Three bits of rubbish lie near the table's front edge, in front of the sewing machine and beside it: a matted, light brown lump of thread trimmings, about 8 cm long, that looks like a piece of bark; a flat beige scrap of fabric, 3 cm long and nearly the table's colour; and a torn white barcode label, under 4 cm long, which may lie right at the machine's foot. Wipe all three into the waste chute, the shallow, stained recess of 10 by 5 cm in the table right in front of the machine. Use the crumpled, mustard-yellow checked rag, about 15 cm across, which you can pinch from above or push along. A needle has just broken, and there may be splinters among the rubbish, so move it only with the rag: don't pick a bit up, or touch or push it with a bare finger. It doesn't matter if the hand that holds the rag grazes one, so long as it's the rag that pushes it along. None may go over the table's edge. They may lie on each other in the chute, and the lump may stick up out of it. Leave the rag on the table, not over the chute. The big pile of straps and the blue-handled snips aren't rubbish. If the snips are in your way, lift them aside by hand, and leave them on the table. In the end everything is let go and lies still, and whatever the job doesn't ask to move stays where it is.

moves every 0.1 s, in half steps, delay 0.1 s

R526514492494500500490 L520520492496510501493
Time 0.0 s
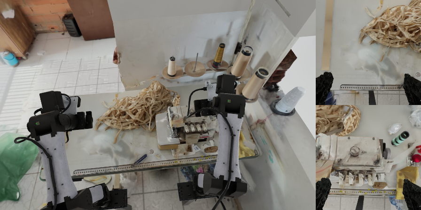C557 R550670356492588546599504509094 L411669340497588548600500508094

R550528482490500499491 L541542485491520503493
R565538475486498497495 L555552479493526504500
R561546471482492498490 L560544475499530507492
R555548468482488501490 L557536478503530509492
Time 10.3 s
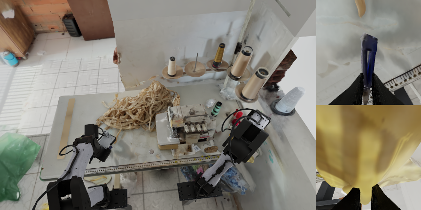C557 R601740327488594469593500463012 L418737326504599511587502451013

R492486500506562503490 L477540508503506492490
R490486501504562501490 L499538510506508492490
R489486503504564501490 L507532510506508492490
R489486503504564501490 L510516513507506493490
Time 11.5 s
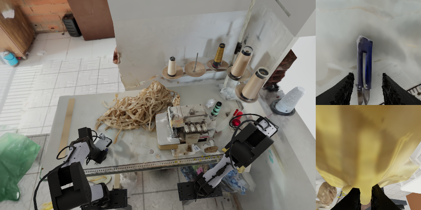C557 R595740323469594486538499408012 L414744326508599511586499450039

R496484504509552494490 L494396497510506487505
R497484506509556492490 L494394489511508480505
R494486503509562492490 L497406477511514469509
R496484504509564492490 L504412476516520462507
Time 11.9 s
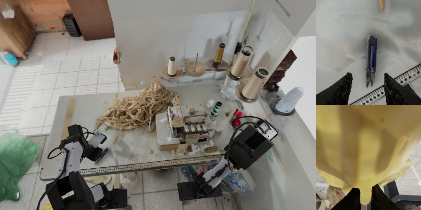C557 R593740322468594491520498402012 L411732327512598518587498450045

R497484508509564492490 L510418476520524455510
R499484510510564490490 L516418479523526452507
R499486513510562490490 L520420483524528451510
R501486513511560489490 L524426485523528452507
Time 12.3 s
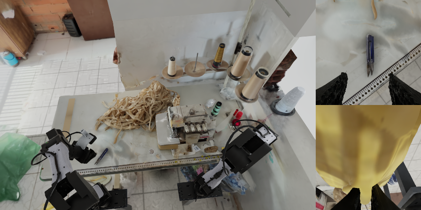C557 R589740320467594500489496401012 L407721325533590528582487444059

R506486514511548489490 L527436487520524461500
R508486517511542489490 L527440487517520466507
R511486517511538489490 L526444489514516469507
R513486516511534489490 L521448490511512472500
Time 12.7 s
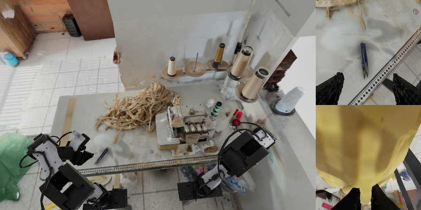C557 R586740320469595505470495405012 L408715324548582532574482435069

R514486514511530489490 L520452492510510473500
R514486514511528489490 L520456492509510475500
R514486514511524489490 L518458493506508477500
R510486513510534487490 L518464493503506480500
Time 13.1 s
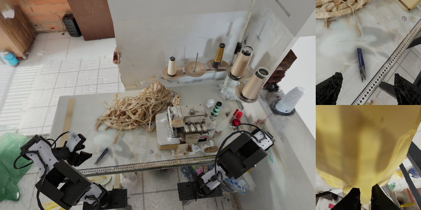C557 R585740320470595508461495408012 L408711324556576534570480431069

R507488513510544487490 L518470493502502484500
R508488511510540487490 L517474494500500486500
R513488513510528490490 L516476496499500487500
R517488514511518492490 L516476496497500489500
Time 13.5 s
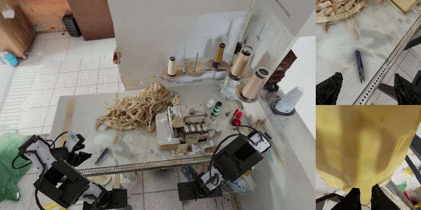C557 R584740320474596511448496415012 L408710324557574534568480430069

R520488514511512492490 L516478496497500489500
R520488514511510492490 L513480496497498489500
R518488513511508492490 L513486496496500490500
R515488513510506490490 L507492496497500494500
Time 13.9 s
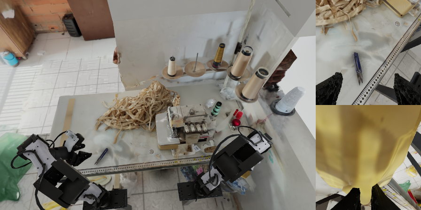C557 R585739320475596513444497417012 L410708323560572534567477430069

R511488511507504493490 L503496497
R504492507506502497490 L501500499
R500498503
hold
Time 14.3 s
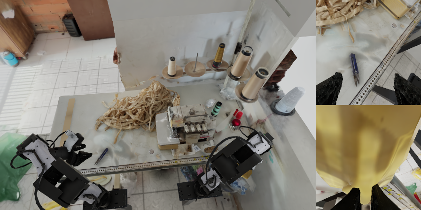C557 R586738321478596517443502418012 L410708323561572533567475430069

hold
hold
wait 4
R479502498
R462502498500500500490
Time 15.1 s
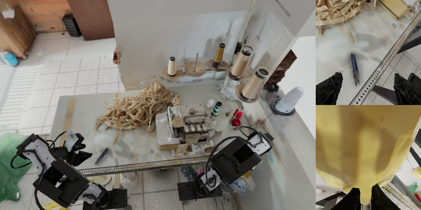C557 R586738321478596518442502418012 L410708323561572533567475430069

R446502500
R442500507500502500490
R446500511
R452502511
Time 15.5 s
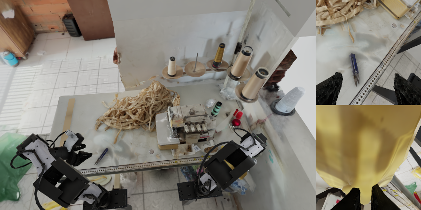C557 R578738320478596517443502418012 L410708323561572533567475430069

R462502510
R476502510
R480502508
R482502507
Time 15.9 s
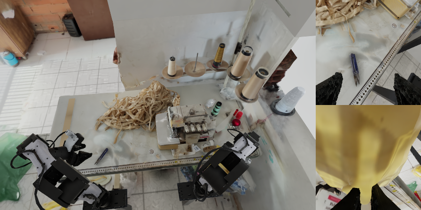C557 R573738321478596518442502418012 L410708323561572533567475430069

R477502506
R479502507
R479502507
R479502507
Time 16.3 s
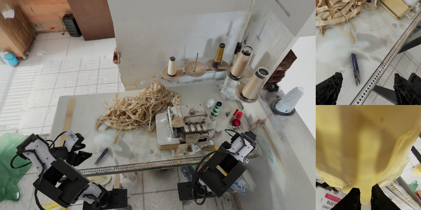C557 R569738322479596518442502419012 L410708323561572534567476430069

R483502506
R490502504
R496502504
R496502504
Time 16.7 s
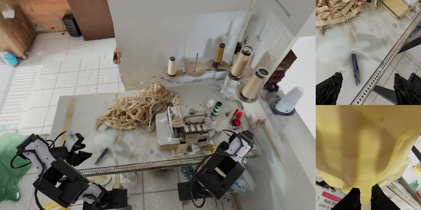C557 R568738322479596518442502419012 L410708323561572534567476430069

R496502504
R496502504
R497502503
hold
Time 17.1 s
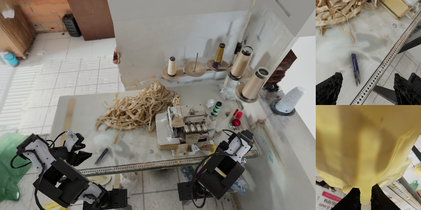C557 R568738322479596518441502419012 L410708323561572534567476430069

hold
hold
hold
hold
R486502506499488499490
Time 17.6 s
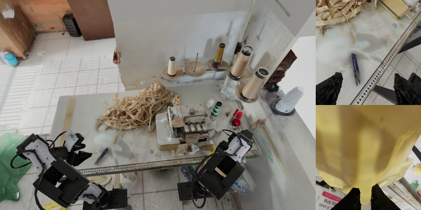C557 R567738322479596518441502419012 L410708323561572534567476430069

R472502514499474499490
R459502512499470499490
R459500507499472499490
R458500500499478499490
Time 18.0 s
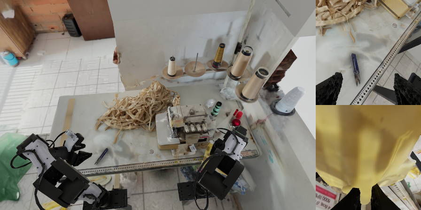C557 R561739325476596515453502412012 L410708323561572534567476430069

R456498496500482500490
R455498491500488500490
R455498491499492499490
R468498493
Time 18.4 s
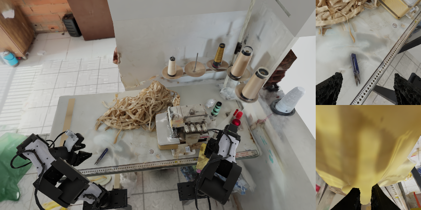C557 R554739324475596513463503407012 L410708323561572534567476430069

R472498494
R476498493497502500490
R473498493
R483498494
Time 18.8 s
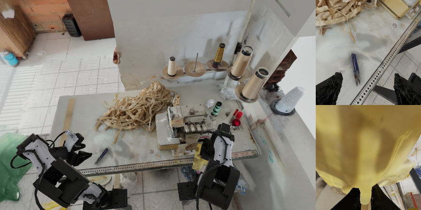C557 R549739324475596512465503406012 L410708323561572534567476430069

R486498494499502501490
R487500496499500501490
R483498497
R482498496
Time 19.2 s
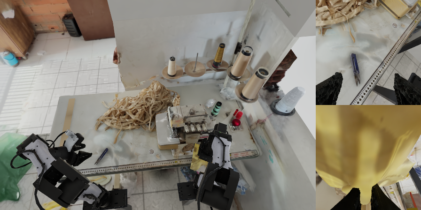C557 R547739324475596512465502406012 L410708323561572534567476430069

R482498496500500500490
R486498497
R493498499
hold
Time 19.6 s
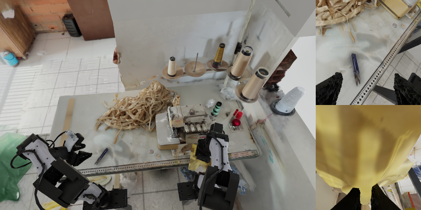C557 R544738323475596511466502406012 L410708323561572534567476430069

hold
hold
hold
R492498500
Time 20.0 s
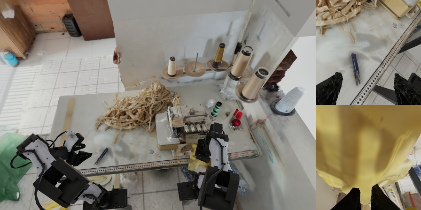C557 R544738323475596511466502406012 L410708323561572534567476430069

R484500498500502500490
R480500497500504500490
R489502497
R489502500500506500490
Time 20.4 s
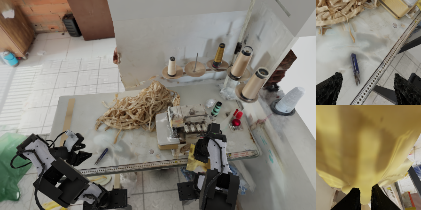C557 R542738323475596511466502406012 L410708323561572534567476430069

R489502503
R484502501501504499490
R487500501
R493500501
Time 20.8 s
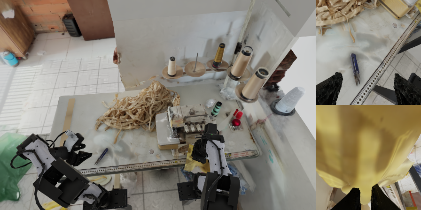C557 R539738322475596512465502407012 L410708323561572533567476430069

hold
R503502503
R503502503
R503502503
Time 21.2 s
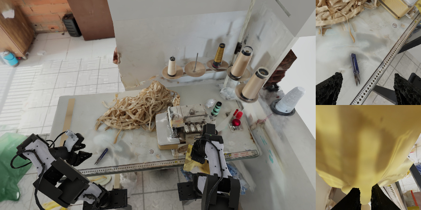C557 R538738323475596512463502407012 L410708323561572534567476430069

R503502503
R504502501
hold
hold
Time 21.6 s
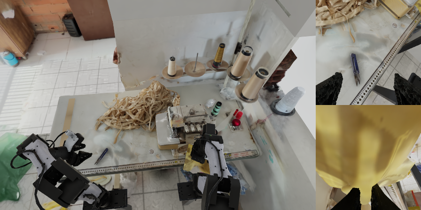C557 R538738323475596513463503407012 L410708323561572534567476430069

hold
R499468490499490496490
R497436480497480491490
R485410473496466487490
R476398467496458484490
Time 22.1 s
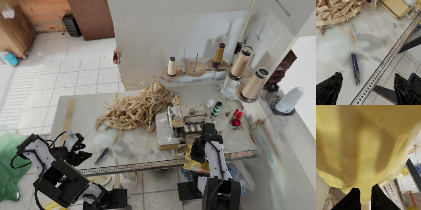C557 R537732323476596513469505405012 L410708323561572534567476430069

R463410455490452482490
R458422443487452479490
R451432445487454476490
R449436452490458476490
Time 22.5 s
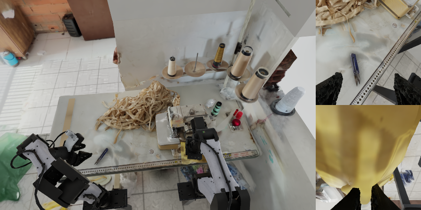C557 R527720319480598507500507400012 L410708323561572533567476430069

R446446460493462476490
R445456467496466476490
R466472477496480479490
R466474483500484480490
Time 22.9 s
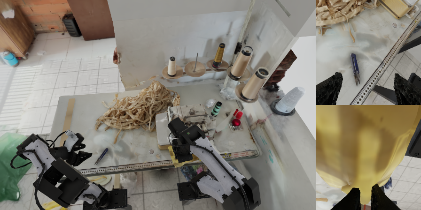C557 R515714314486599502527506404012 L410708323561572533567476430069

R458472486502482479490
R458472488502480482490
R449474491503482483490
R448478493504484484490
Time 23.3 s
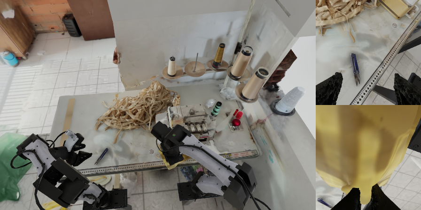C557 R506711312491600501539504408012 L410708323561572533567476430069

R438478491506480483490
R434480495506480483490
R431480501507478484490
R435482502506480486490
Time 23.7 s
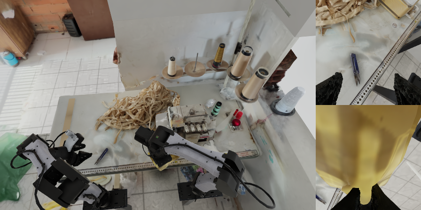C557 R494710310495600502551504414012 L410708323561572533567476430069

R436484507507472487490
R436486512506466489490
R456488512506470489490
R460490517504462487490
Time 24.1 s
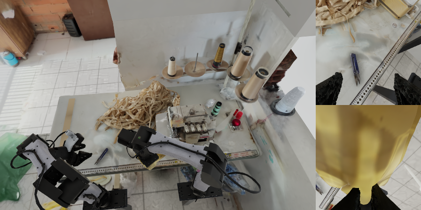C557 R481709310495600503561505421012 L410708323561572533567476430069

R462490518503454489490
R463490522504446490490
R472494522504440490490
R489496523504438490490
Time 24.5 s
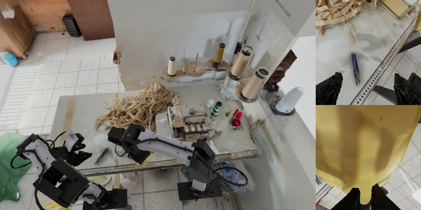C557 R472709314495600503577506437012 L410708323561572533567476430069

R491494525504436490490
R496496530504436490490
R496496533504436490490
R497498534504436490490
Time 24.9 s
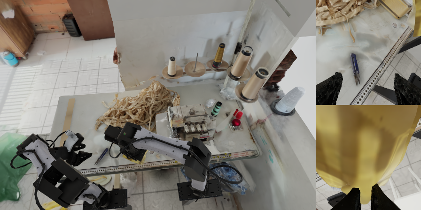C557 R469709316494600503592506462012 L410708323561572533567476430069

R497498537504436490490
R497498537503436492490
R497498537503438492490
R503498537501438493490
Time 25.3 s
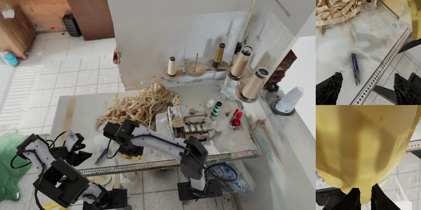C557 R467709320494600502599506490012 L410708323561572533567476430069

R504500535500438492490
R507500533499436493490
R507502533496436493490
R510504530494436491490
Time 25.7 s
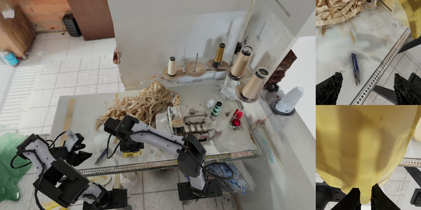C557 R467709325495600501598504518012 L410708323561572533567476430069

R508502528493436493490
R507504524493436493490
R506502523492436494490
R508502523492436494490
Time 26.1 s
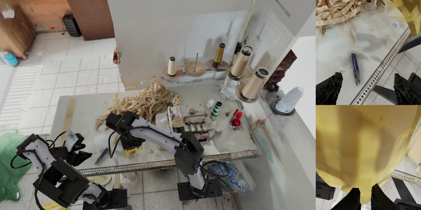C557 R468710329497600500591503541012 L410708323561572533567476430069

R508504523490436493490
R511506523490436493490
R511506520489436491490
R514508517490438490490
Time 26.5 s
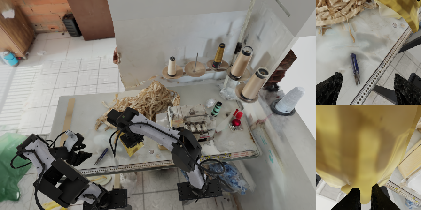C557 R468712333500600497574502568012 L410708323561572533567476430069

R514506514492442491490
R514506511492452491490
R514504511492454491490
R515506516492454491490
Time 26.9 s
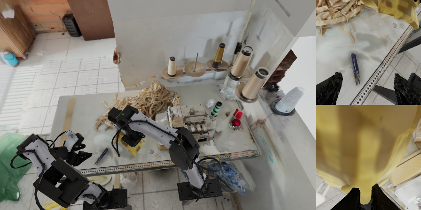C557 R469713335503600496555502583012 L410708323561572533567476430069

R514506514492460491490
R513504510493472493490
R510500507494482494490
R510498504496488496490
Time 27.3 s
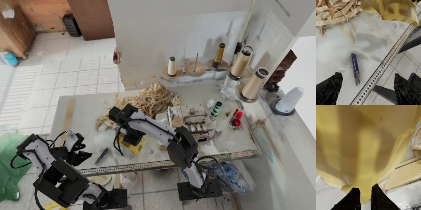C557 R469714336505600495543502590012 L410708323561572533567476430069

R510498504496492496490
R510498504496496496490
R508498506496498496490
R506500503
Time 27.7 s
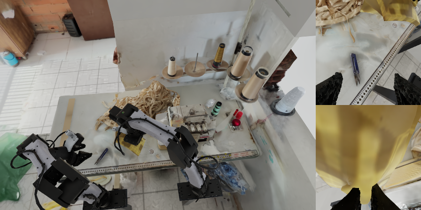C557 R470714337506600494540503592012 L410708323561572533567476430069

R504502499
hold
hold
hold
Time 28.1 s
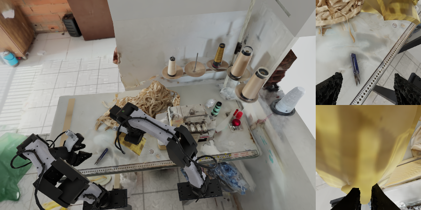C557 R470714337508599493540503592012 L410708323561572533567476430069

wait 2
R500506503506486497490
R501514504511474492490
R504520507517462489490
R506528509520456486490
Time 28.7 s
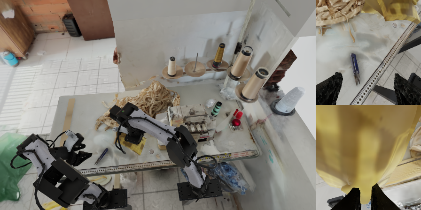C557 R471714337509599495535502594012 L410708323561572533567476430069

R504532507523450486490
R500528511524448490490
R499524504524448493490
R497520494525448497490
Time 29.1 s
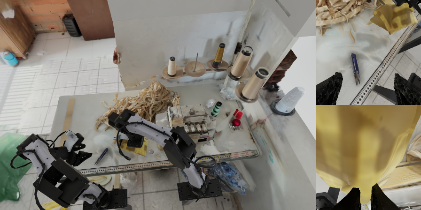C557 R473721336521598503510495599012 L410708323561572533567476430069

R497514475524448502490
R497508460523448506490
R496506456516456507490
R497512455508462506490
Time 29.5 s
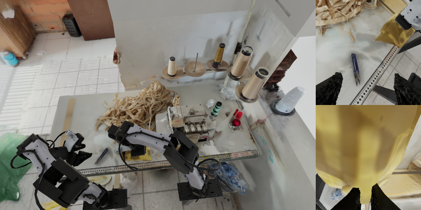C557 R475726330524597511487492599012 L410708323561572533567476430069

R497518458501472504490
R502524456497476503490
R503526455494482503490
R502526453491484503490
